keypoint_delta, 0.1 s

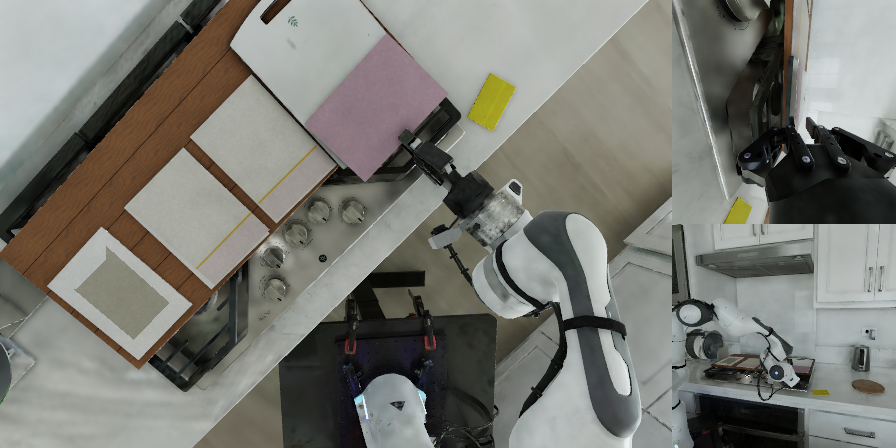R 152 665 39, -68 32 65, -24 -95 22, 24. Camera 759, 4 99 -16, 100 -4 0

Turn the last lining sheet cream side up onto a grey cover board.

R508514494486456513499473501
